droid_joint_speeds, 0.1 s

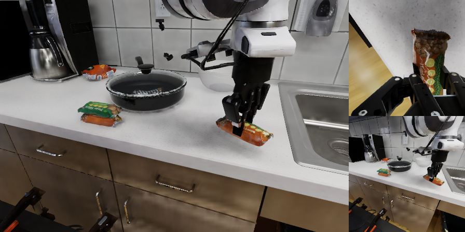R joints -7 13 -32 -128 12 140 70, 427 -345 56, 3 0 -100, 87 -49 3, 30. Camera 9 -336 293, 83 30 -47, 33 -94 -2

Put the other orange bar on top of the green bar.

[-0.03, 0.03, 0.02, 0.04, 0.06, -0.04, -0.05, 1.00]
